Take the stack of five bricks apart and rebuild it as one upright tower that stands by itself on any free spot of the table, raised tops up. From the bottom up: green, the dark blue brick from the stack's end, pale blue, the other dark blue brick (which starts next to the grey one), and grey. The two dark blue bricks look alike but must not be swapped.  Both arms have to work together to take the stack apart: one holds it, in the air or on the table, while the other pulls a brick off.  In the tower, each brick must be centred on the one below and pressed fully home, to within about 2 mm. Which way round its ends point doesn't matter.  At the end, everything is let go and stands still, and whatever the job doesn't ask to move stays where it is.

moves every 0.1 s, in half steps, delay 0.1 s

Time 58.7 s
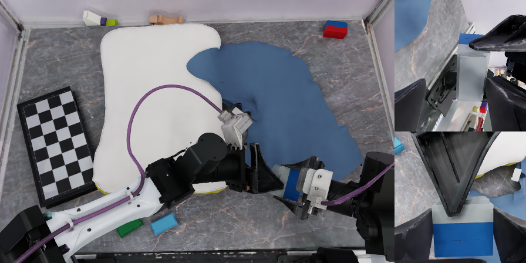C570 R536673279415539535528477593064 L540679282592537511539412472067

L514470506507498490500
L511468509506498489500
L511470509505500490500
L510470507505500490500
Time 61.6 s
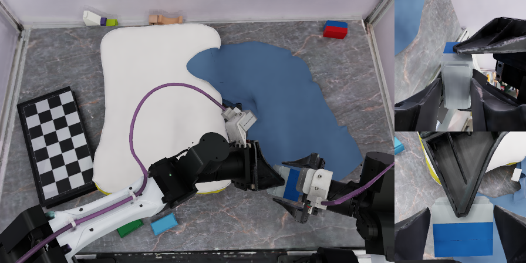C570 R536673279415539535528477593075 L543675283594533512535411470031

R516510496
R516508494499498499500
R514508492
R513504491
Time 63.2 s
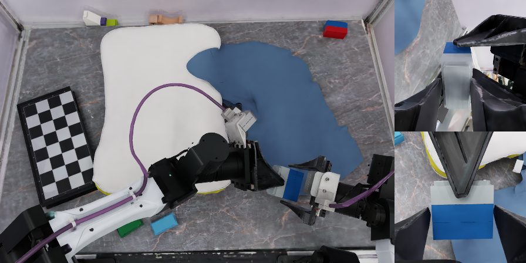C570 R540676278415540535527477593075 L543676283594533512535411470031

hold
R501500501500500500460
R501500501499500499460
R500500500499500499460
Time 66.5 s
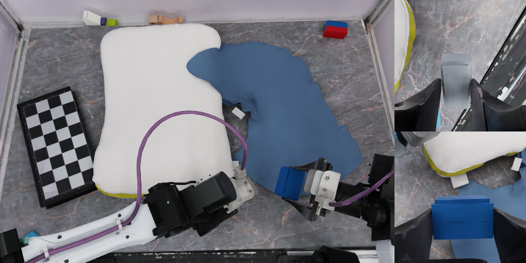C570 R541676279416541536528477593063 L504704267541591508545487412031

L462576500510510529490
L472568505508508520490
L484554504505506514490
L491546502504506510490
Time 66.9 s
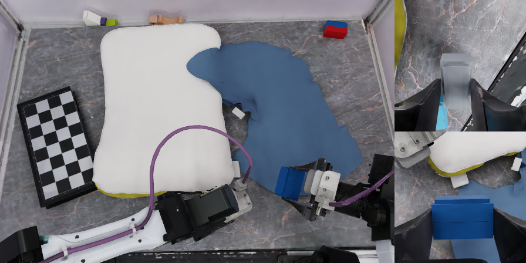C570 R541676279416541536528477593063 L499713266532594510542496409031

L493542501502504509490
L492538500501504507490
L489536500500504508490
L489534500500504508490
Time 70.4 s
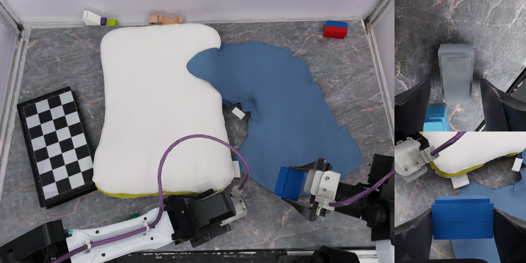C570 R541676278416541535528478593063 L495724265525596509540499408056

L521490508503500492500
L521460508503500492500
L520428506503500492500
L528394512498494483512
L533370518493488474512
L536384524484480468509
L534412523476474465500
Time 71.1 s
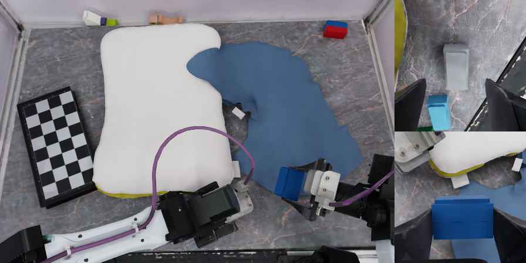C570 R541676278416541535528478593063 L500711267533594511540496409067

L533436524469472463500
L539444519466472460500
L552432520468472453500
L563420524471472448500
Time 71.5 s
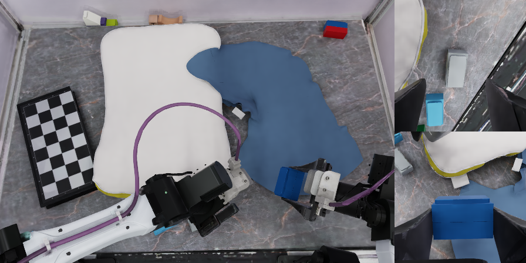C570 R541676278416541535528478593063 L503704270543590505551480417067

L570412528473472444500
L571408530474472442500
L571406533473472441500
L571406533473472441500
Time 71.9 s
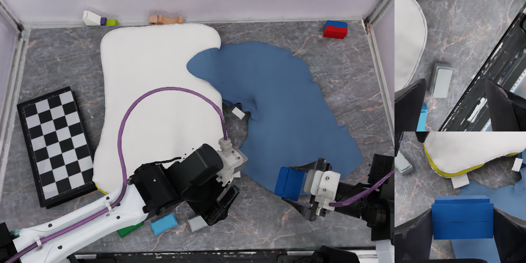C570 R541676278416541535528478593063 L509697273559581501557459429067

L568406532473472441500
L564408531474474442500
L560412529473474444500
L555414531473474444500
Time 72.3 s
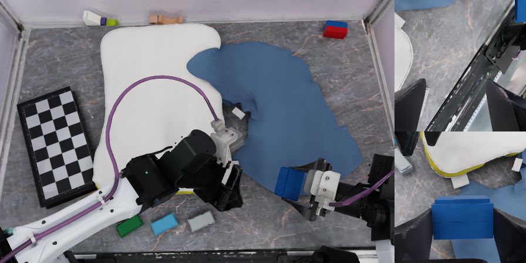C570 R541676278416541535528478593063 L518688277575566503556439443067

L554414532473472444500
L552412533473472444500
L555416531477476448500
L556424528481480453500
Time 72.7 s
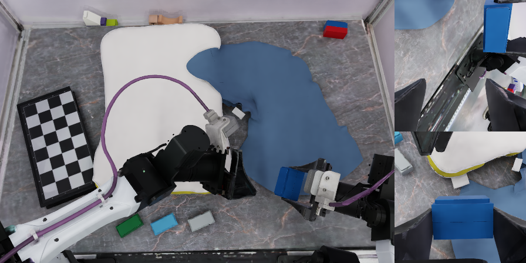C570 R541676278416541535528478593063 L525680281586551507549422461067

L549438523487484460500
L542466516491490473500
L536490513495494483500
L534504507496496490500
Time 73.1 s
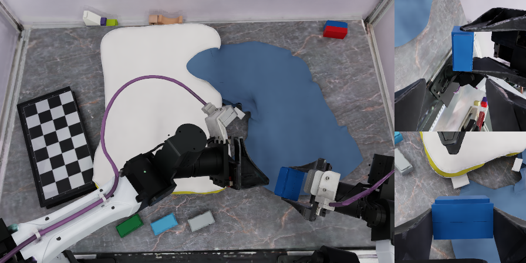C570 R541676278416541535528478593063 L531672284592537511539413469067

L532504503499498493500
L533500500500498492500
L531496501503498492500
L532494503503498492500
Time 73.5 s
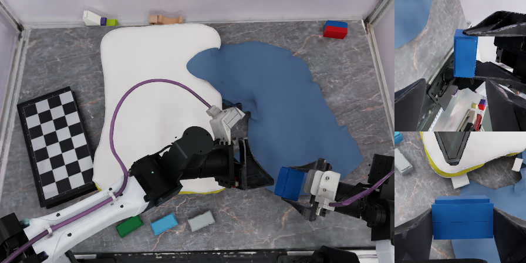C570 R541676278416541535528478593063 L534675283592537511539412472067

L527492505503500492500
L522488507503500492500
L519482509505500490500
L518478508505500490500
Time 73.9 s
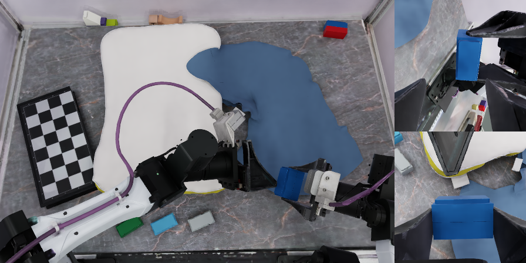C570 R541676278416541535528478593063 L536676283592538511539412473067

L518478508505500490500
L518480508505500490500
L515480508505500490500
L513482505505500493500
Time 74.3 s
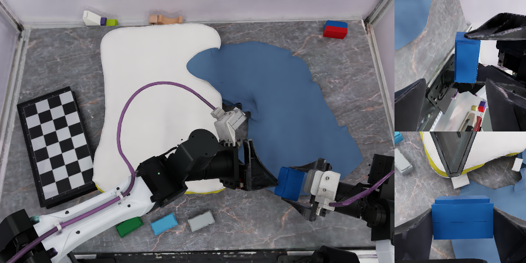C570 R541676278416541535528478593063 L537676283593536512538412472067

L507486502503500494500
L504492502
hold
L497504500
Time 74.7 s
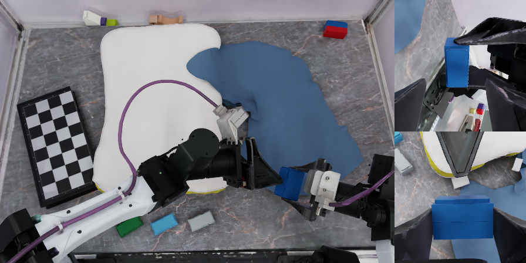C570 R541676278416541535528478593063 L538673284594532512535411470067

L497504500
L497504500
L497504500
L497504500
L497504500
L497504500
L497504500
L497504500
L497504500
L497504500
L499504499
hold
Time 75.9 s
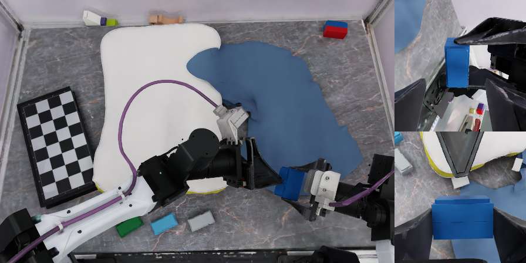C570 R541676278416541535528478593063 L538673284594533512535411470067

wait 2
L513508499
L524512497
L533516497501502499500
L531508496
L530496497505500493500
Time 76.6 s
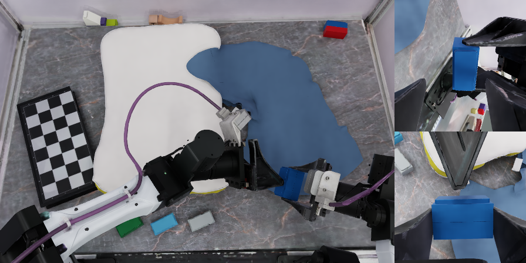C570 R541676278416541535528478593063 L540678283593536511537412472067

L528484498506500492500
L531480498507500490500
L533484500506500492500
L530488500505500493500
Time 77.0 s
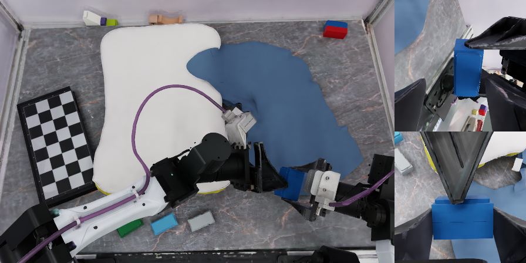C570 R541676278416541535528478593063 L543679283593536511537412472067

L528490501505500493500
L523486501505500493500
L518482499505500493500
L514480501506500492500
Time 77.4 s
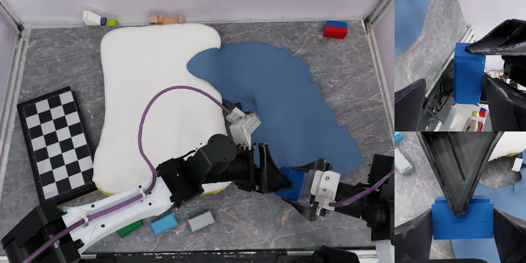C570 R541676278416541535528478593063 L545680283593536511538412472067

L514480501506500492500
L513480499505500493500
L513482499505500493500
L511484500505500493500
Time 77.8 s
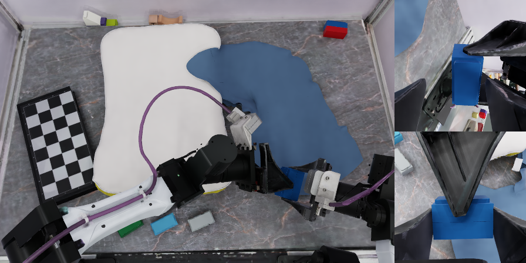C570 R541676278416541535528478593063 L545679283593535512537412471067

L507488502
L503494503
hold
hold
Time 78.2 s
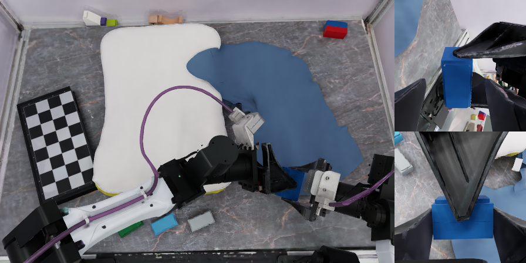C570 R541676278416541535528478593063 L547677283594532512534411470067

hold
hold
L500502500499500501460
L500502500499500501460
L500502500499500501460
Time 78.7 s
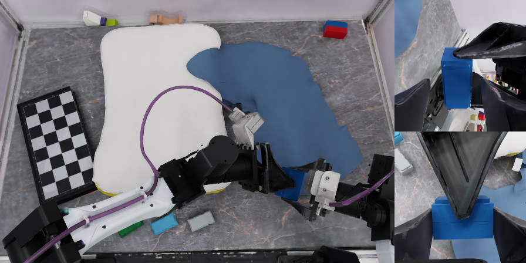C570 R541676278416541535528478593063 L547677283594532513534411470044

L499502499499500501470
L499502499499500501470
L499502499499500501470
R500500500500500500514
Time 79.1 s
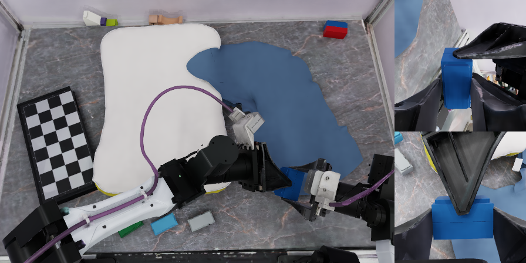C570 R541676278416541535528478593063 L547677283594532513534411470031

R500500500500500500513
R500500500500500500512
hold
hold
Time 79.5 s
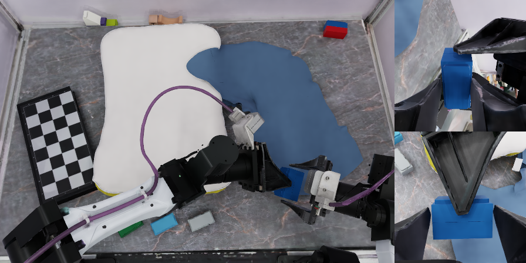C570 R541676278416541535528478593075 L547678283594532512535411470031

hold
hold
R507504499
R513508499
R517510498
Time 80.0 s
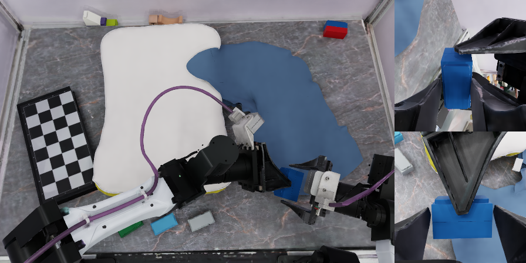C570 R541676278416541535528477593075 L547678283594533512535411471031

R520508498
R517506498
R517504498
R511498498506498500500
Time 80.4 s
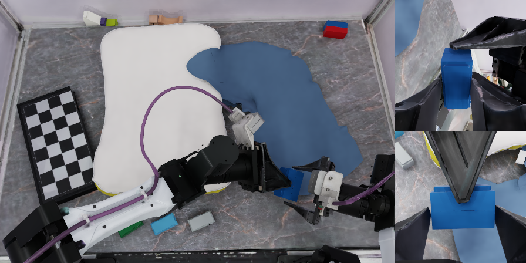C570 R544679278416542534528480594075 L547678283594533512535411471031

R507494499507498502500
R503490500506498500500
R503488503
R503488503
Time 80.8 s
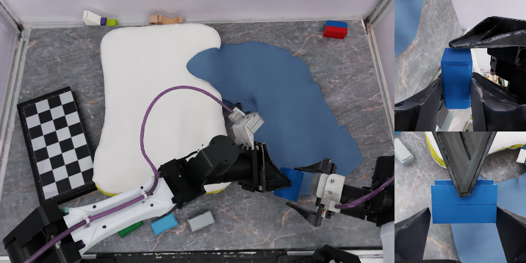C570 R544680277415542534527478594075 L547678283594533512535411471031

R504488504
R504488504
R504490504
R501494501
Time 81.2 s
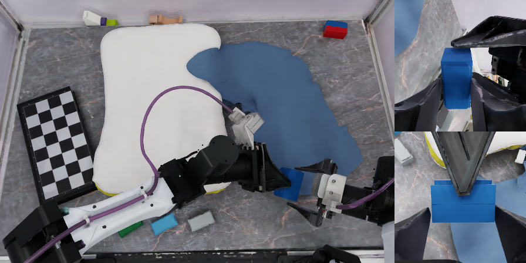C570 R545679277415541534527478594075 L547678283594533512535411471031

hold
hold
hold
R501500501500500500460
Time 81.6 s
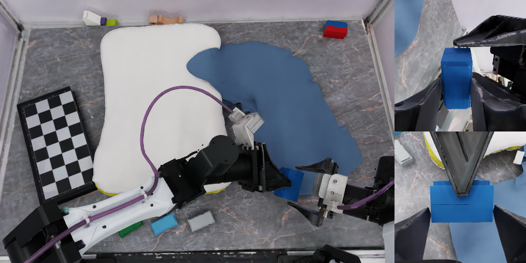C570 R545679278415541534527477594075 L547678283594533512535411471031

R501500501500500500460
R501500501500500500460
R500500503501500501460
R500500503501500501460
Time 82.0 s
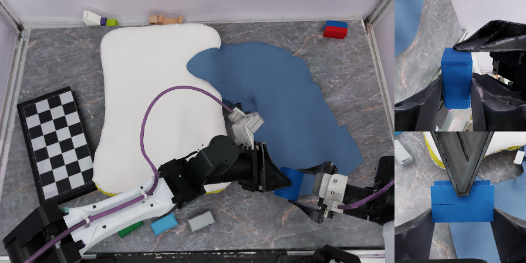C570 R545679277415541534527478594063 L547678283594533513535411471031

R500500503500500500460
L481490504
L463482507
L444474511
L427468510
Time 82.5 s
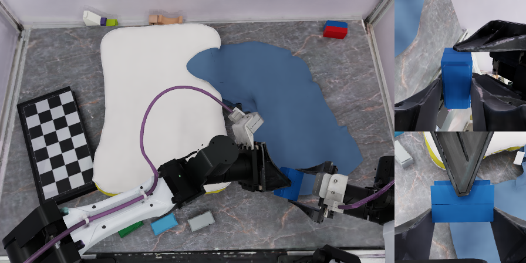C570 R544678278415539534527478594063 L546677283594533513535411471031

R504506499 L415472508501506501490
R510516499498502489490 L403480507503506506490
R510514499498502491490 L405510495509514519490
R507510499499502493490 L406546478511522533490
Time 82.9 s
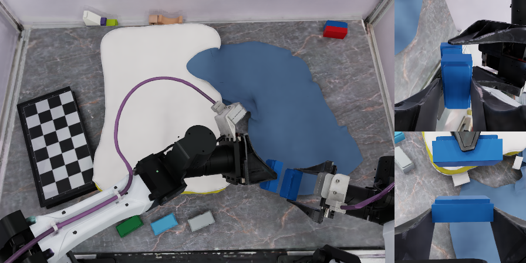C570 R544677278414538534527478594063 L536669286594530513533411469031

R504508499 L405576468515528543490
R501504499 L400590462516532550490
L397590459518534552490
L393588460518534552490
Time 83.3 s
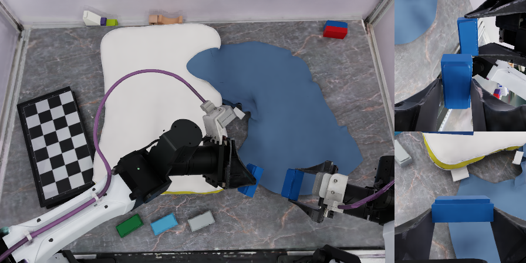C570 R545678278416541535527477593063 L525674283590543507542419458031

L392582463518534549490
L392576463519534547490
L392572463519534547490
L391568465519534547490
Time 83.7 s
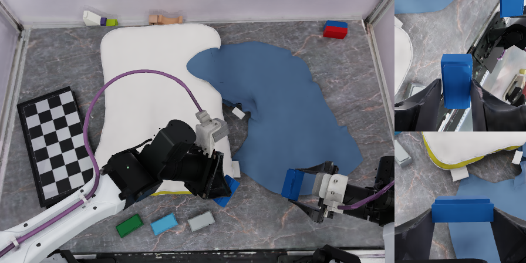C570 R545678278416541535528477593063 L512684279579561500551434444031

L390568466521532549490
L387570469521532549490
L385570470521530549490
L384572468519530550490
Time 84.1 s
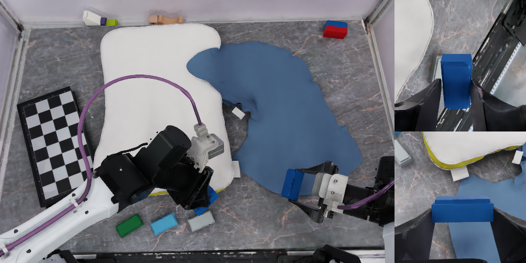C570 R545678278416541535528477593063 L500690275566575496552451430031

L380578467519530553490
L380578467518530554490
L385578464518530552490
L397574462514528547490
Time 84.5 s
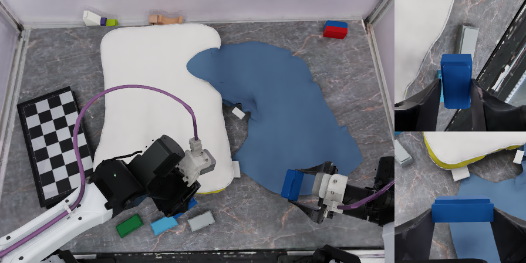C570 R545679278416541535528477593063 L487698273550587498551469420031

L412564467511522539490
L436558472506516530490
L454554477502510520490
L467552479499506517490
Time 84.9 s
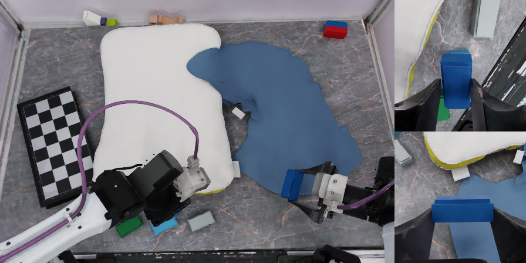C570 R545679278416541535528477593063 L478705270537593500547481414031

L472548482500504511490
L479542484498504510490
L481538485497502508490
L481534485497502508490
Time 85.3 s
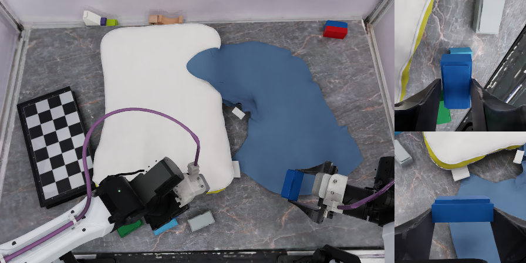C570 R545679278416541535528477593063 L477709269535594500546483413031

L481536482497502508490
L480536481495502510490
L478534479495500510490
L480530481495500510490
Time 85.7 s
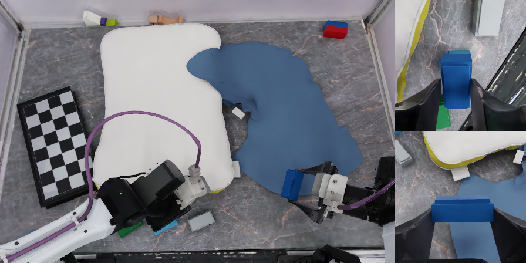C570 R545679278416541535528477593063 L477711268536593501544484412031

L478528482494500511490
L478526482494500511490
L477526483494498511490
L477526483494498511490
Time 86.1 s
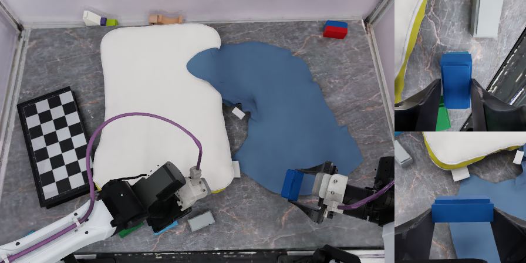C570 R545679278415540535528477593063 L478711268536593501544484411031

L475526485494498511490
L475526485494498511490
L476522486494498511490
L483516491495498510490
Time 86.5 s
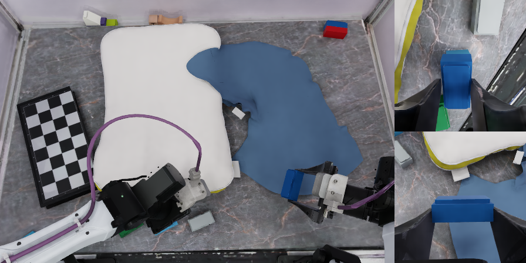C570 R545678278415540535528477593063 L476713267534594500544484412031

L489508494497500506490
L492504494
L495502494
L496500496
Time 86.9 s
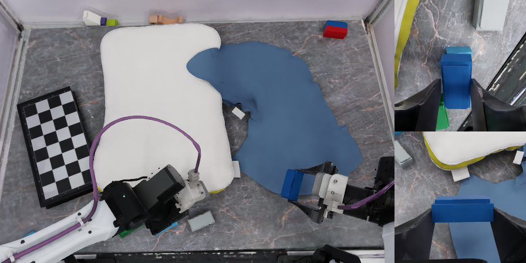C570 R545678278415540535528477593063 L475714266532595499545484412031

hold
hold
hold
hold
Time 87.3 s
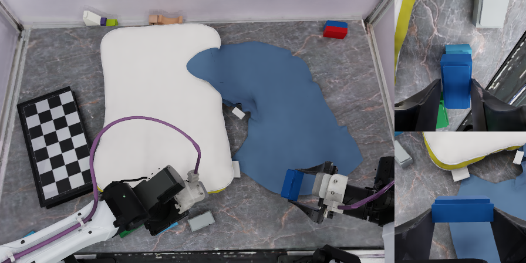C570 R545678278415540535528477593063 L474715266531595499545484412031

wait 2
L503498497
L503498497
L502498496
L501498499
hold
L503496500
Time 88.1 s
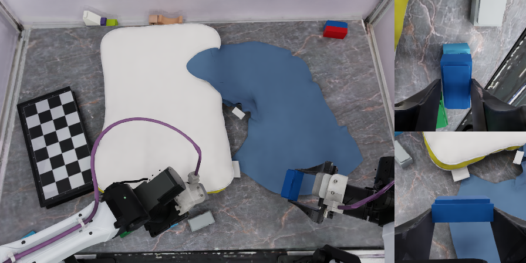C570 R545678278415540535528477593063 L474715265531595498545484412031

L504496502
L504496502
L503498503
hold
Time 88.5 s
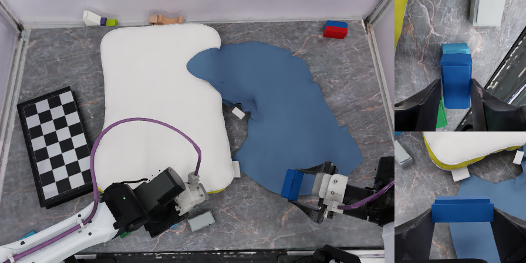C570 R545678278415540535528477593063 L474715265531595498545484412031

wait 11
L499504501499500501490
L497510500497500506490
L496514498497500506490
L496516498495500507490
L496516498495500507490
L496514498495500507490
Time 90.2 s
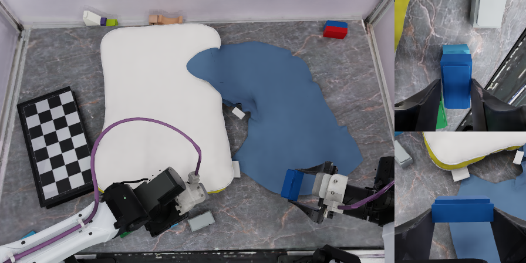C570 R545678278415540535528477593063 L475715265531595498545484412031

L497512500
L499508499
L499508499
L499506499
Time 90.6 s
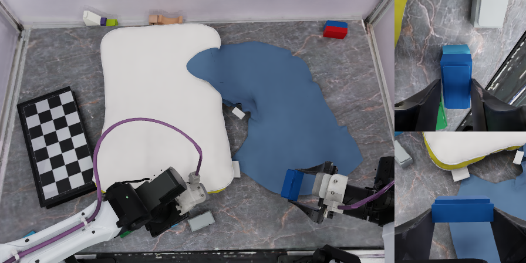C570 R545678278415540535528477593063 L474716265530595497545484412031

L499504499
hold
hold
L497504500501500501490
